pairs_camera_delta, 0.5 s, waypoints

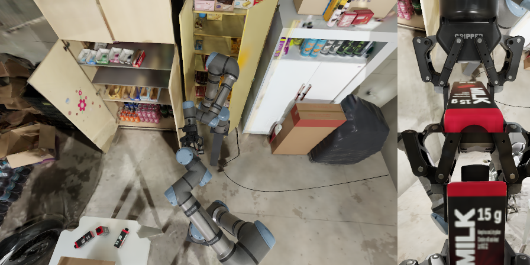R -25 126 1225, 14 99 -7, -98 14 10, 58. L -29 121 1182, 12 6 99, 98 -14 -11, 51. Camera 1725, 0 -49 -87

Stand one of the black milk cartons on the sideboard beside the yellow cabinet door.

R: position x=+0 y=+0 z=+0 grip=-47 | L: position x=+0 y=+0 z=+0 rotation rx=+0.0 ry=+0.0 rz=+0.1 grip=+29
